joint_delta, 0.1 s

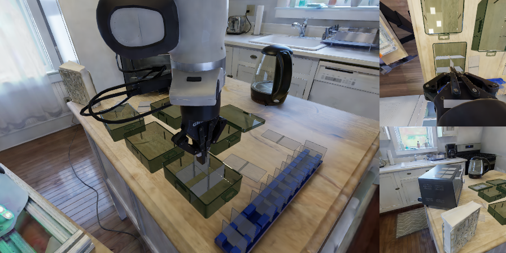R joints -19 7 -35 -138 9 144 52, 298 -403 90, 2 -1 -100, 93 -37 3, 2. Camera 9 -560 384, 71 45 -54, 52 -85 -4

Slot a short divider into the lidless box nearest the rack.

R499502502497504505498498
